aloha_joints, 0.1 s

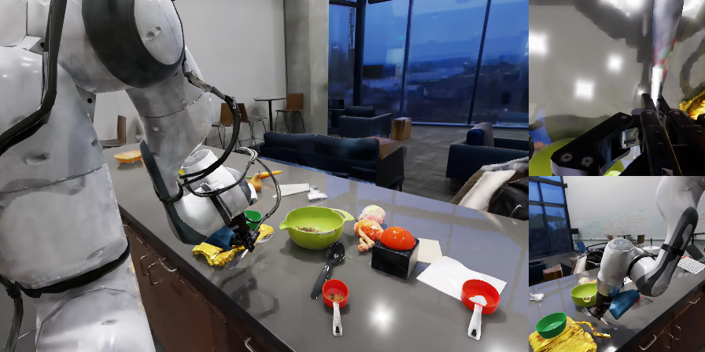R joints -16 -2 42 -150 -51 170 65, 442 243 64, 42 3 -91, -15 99 -3, 8. Camera -34 -334 537, 66 68 -32, 71 -71 -6
[-0.276, -0.027, 0.726, -2.623, -0.887, 2.963, 1.142, 0.09]

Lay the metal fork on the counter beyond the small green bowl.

[-0.281, 0.127, 0.703, -2.511, -1.142, 2.938, 1.339, 0.00]
